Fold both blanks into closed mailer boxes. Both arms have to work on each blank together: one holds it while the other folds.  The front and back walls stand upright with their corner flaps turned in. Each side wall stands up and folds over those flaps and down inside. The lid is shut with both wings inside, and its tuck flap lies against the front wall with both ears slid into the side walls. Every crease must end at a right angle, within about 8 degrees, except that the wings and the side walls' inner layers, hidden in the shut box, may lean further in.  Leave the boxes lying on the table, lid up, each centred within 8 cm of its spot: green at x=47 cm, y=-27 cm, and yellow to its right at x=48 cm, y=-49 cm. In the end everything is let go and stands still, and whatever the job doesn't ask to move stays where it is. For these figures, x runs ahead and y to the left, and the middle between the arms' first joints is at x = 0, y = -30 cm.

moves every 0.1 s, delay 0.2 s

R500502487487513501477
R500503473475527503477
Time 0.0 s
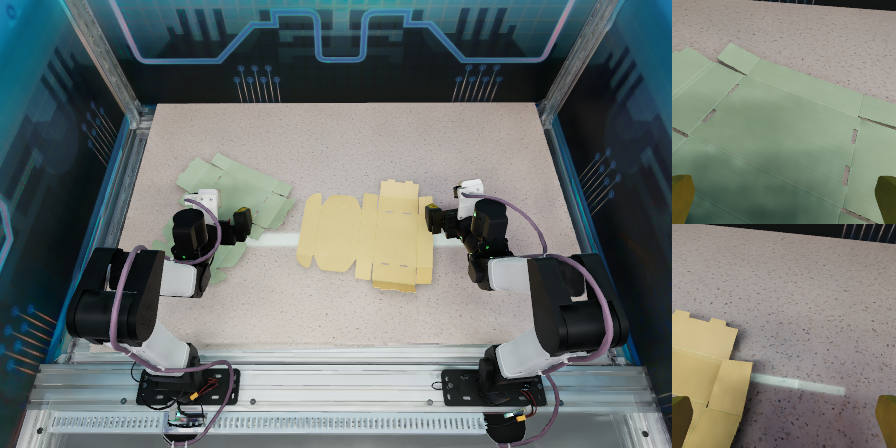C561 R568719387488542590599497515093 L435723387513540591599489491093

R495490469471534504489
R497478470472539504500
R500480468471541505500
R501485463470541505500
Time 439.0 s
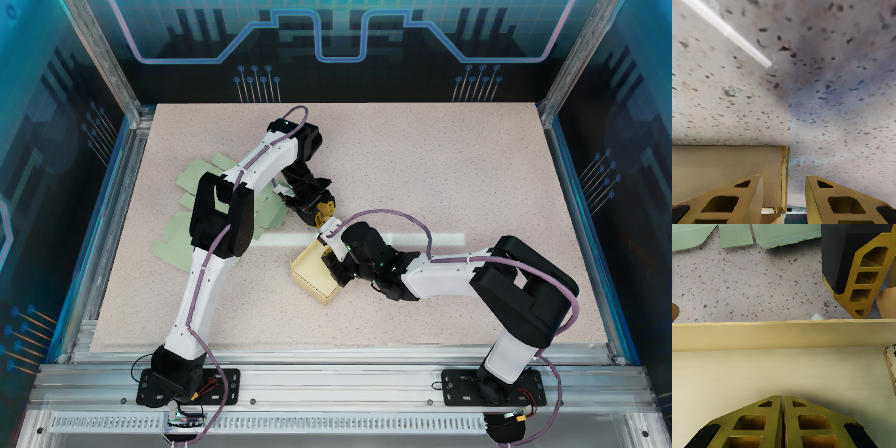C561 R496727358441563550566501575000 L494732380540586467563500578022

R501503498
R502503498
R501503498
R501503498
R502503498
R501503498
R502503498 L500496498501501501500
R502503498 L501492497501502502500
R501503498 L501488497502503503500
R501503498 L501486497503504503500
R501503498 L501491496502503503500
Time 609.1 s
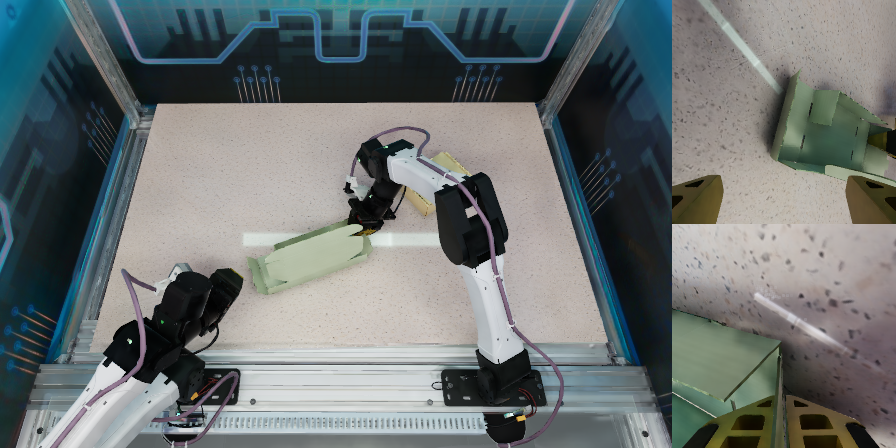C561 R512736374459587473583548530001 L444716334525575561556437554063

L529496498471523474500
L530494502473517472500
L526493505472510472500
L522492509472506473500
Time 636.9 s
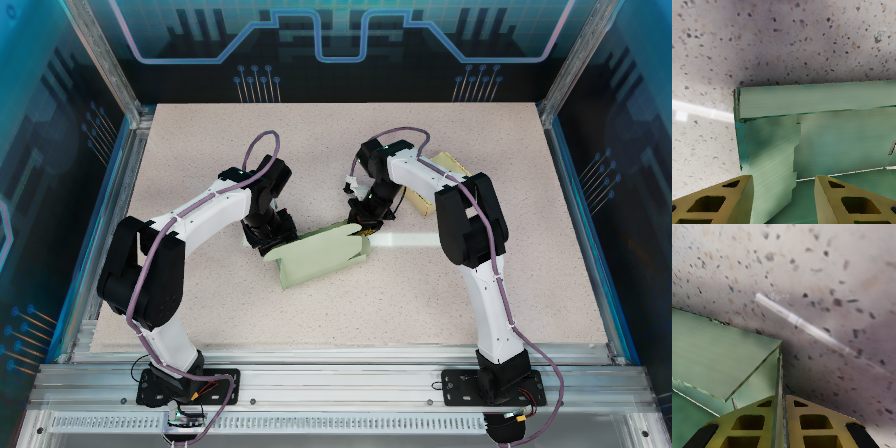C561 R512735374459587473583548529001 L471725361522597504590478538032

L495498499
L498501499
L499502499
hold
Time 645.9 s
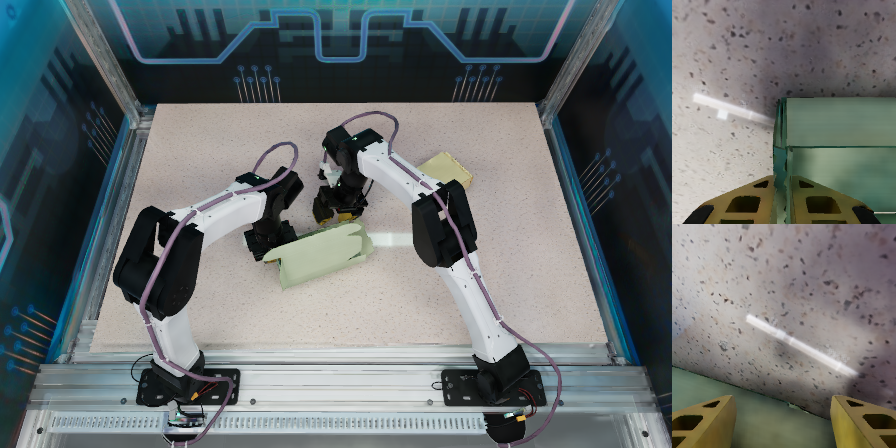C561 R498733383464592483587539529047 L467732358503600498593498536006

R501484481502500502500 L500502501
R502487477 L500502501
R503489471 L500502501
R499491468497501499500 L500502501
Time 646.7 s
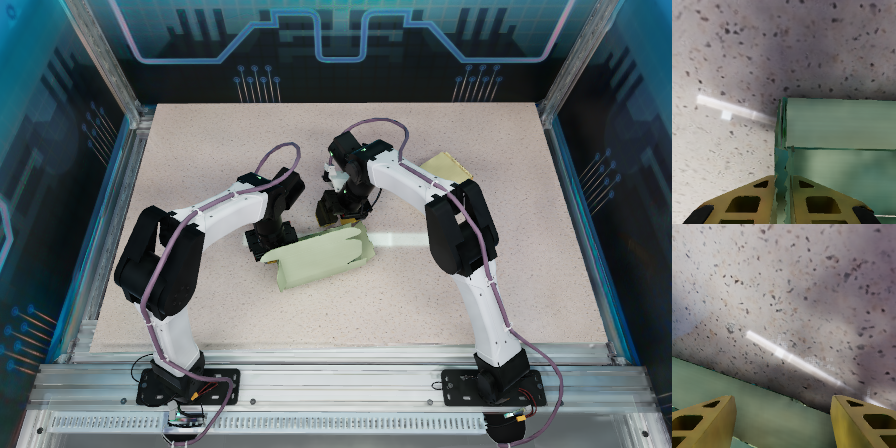C561 R499730380460592493586539532047 L467732357502600498594499533006

R493494467491498499500 L500502502500496500500
R495495467490499499500 L500502502500496500500
R496495468490499499500 L500502502500496500500
R496495468490498499500 L500502502500496500500
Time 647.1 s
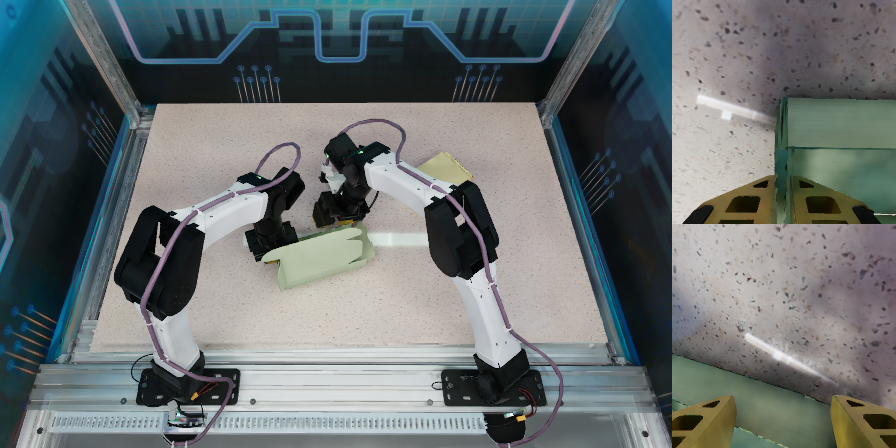C561 R498730379461592495586538532048 L467732357502600498594499533006

R496495468490498499500 L500502502500496500500
R496496469491498499500 L500502502500496500500
R498497473491499499500 L500502503501495500500
R503502480491500498500 L500502503501495500500
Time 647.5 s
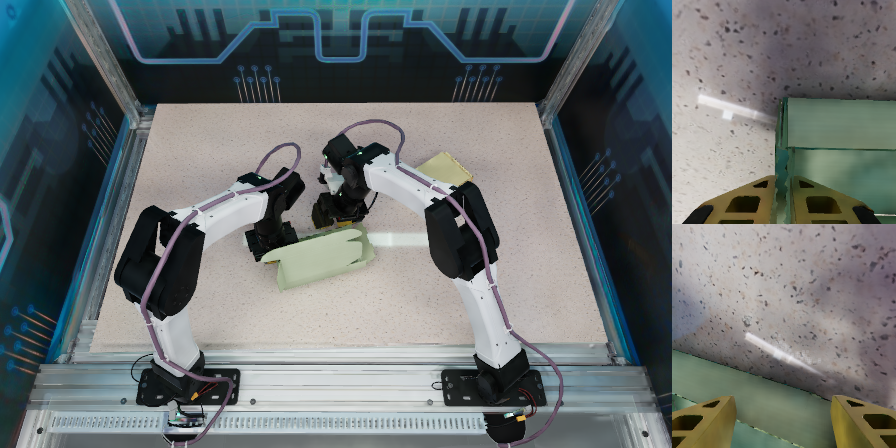C561 R496729377461592494586539533048 L467732357502600497594499533006

R507507491493500498500 L500502503501496500500
R503504507 L500502503
R503503519505501501500 L500502504
R501503519506500501500 L501502504
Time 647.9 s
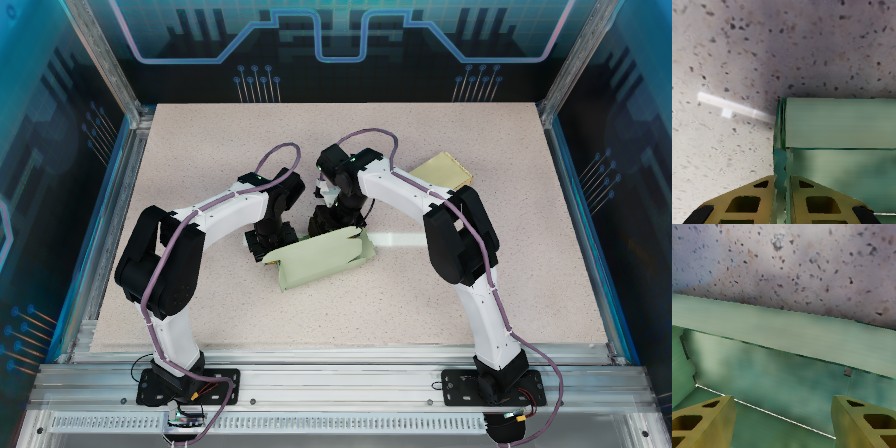C561 R495728366463591481586541529048 L467732357502600497594500535006

R501503519506500501500 L501502504
R500503518506500501500 L501502504
R499503514506499501500 L500502504
R498501510505499500500 L501502504
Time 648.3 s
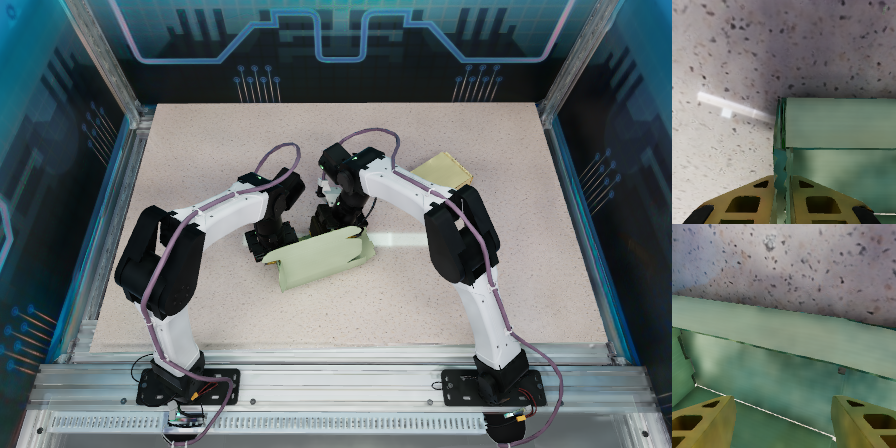C561 R496728367462591482587541528048 L467732357502600497594500535006

R498500507504499500500 L501502504
R499500504 L500502504
L500502504
L501502504
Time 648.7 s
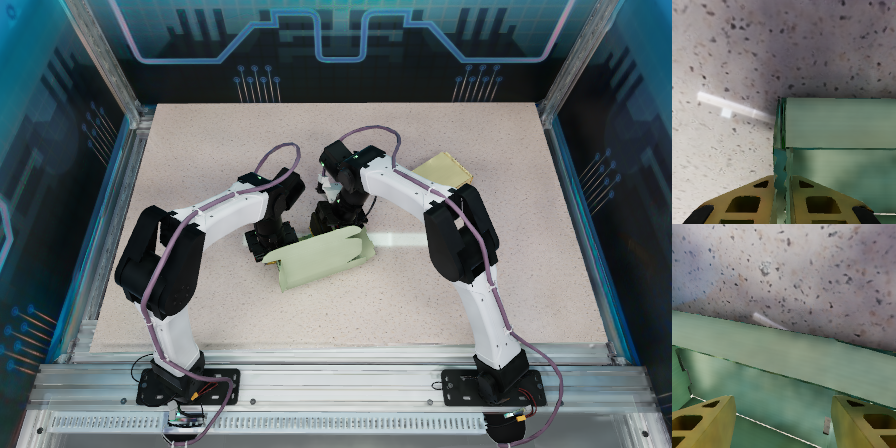C561 R496728370462591485586541530048 L467732357502600497594500535006

L501502504
L501502504
L501502504
L500502504
L501502504
L500502504
L500502504
R498502498502502501495 L500502504501499499509
R497503498504504502495 L501502504
R500505498505505502495 L501502504
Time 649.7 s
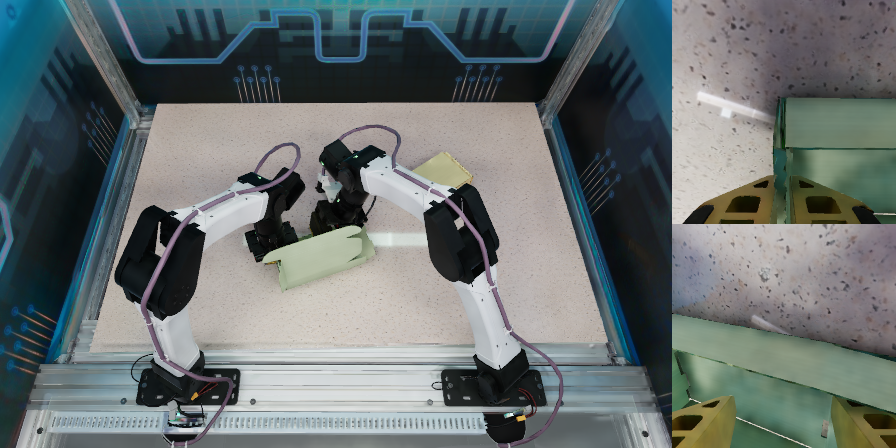C561 R496728371462591487586540531046 L467732357502600497594500535006

R501500498506505503495 L500502504
R499490501507503504495 L500502504
R498489501505502503495 L500502504
R497489504504502503495 L501502504
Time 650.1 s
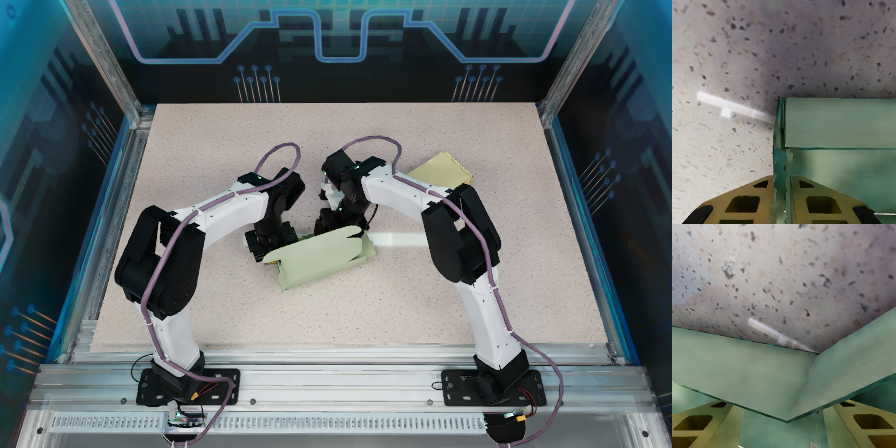C561 R498734370462592489587539529039 L467732357502600497594500535006

R496489506503502502495 L501502504
R497489505502502502495 L501502504
R497489504502502502495 L500502504
R497489504502502502495 L500502504
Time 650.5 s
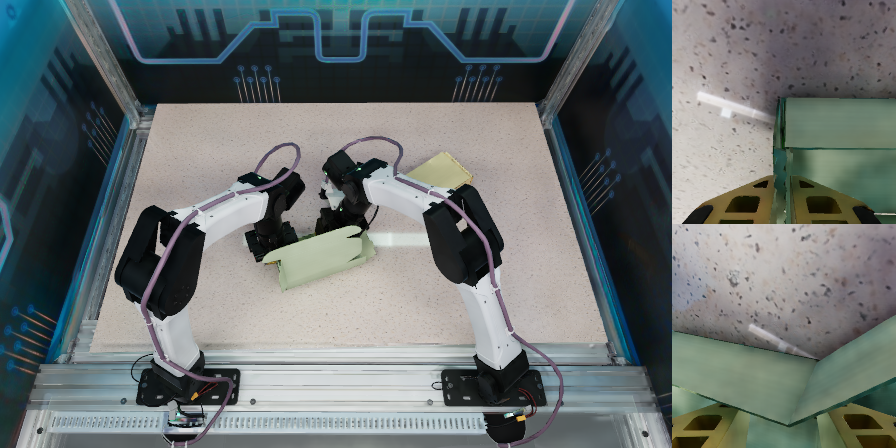C561 R497734370461592491587540530032 L467732357502600497594500535006

R497489504502502502495 L501502504
R497489504502502502495 L501502504
R497489504502502502495 L500502504
R497489504502502501495 L500502504
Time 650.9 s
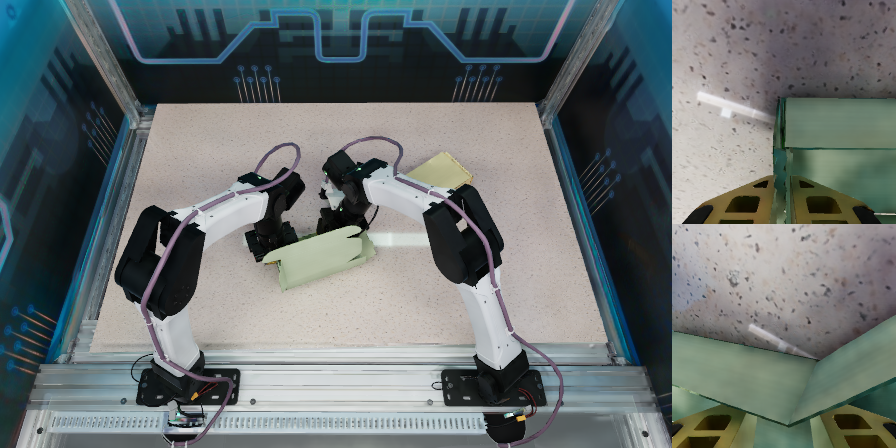C561 R497734370461592491587540530024 L467732357502600497594500535006

R497490504502502501495 L501502504
R498490503502501501495 L501502504
R499492501501500501495 L500502504
R499493501501500501495 L500502504
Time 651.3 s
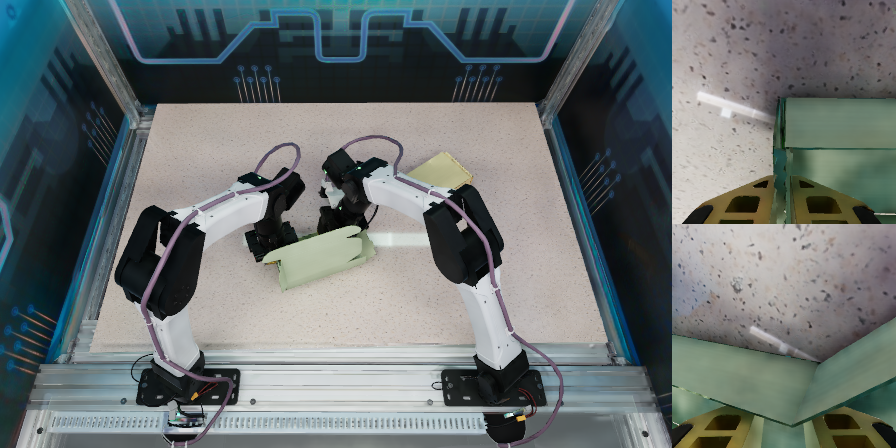C561 R497734371461592492587540529018 L467732357502600497594500535006

R499494500501500501495 L500502504
R500496500501500501495 L501502504
R500498499500500500495 L501502504
R500501499500500500495 L500502504
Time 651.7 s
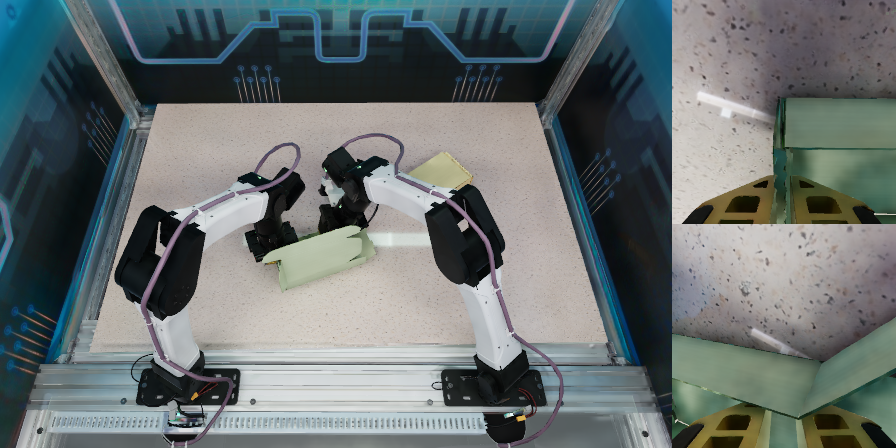C561 R496732372460591493587541529009 L467732357502600497594500535006

R501503499 L500502504
R501503499 L500502504
R501503499 L500502504
R501503499 L501502504
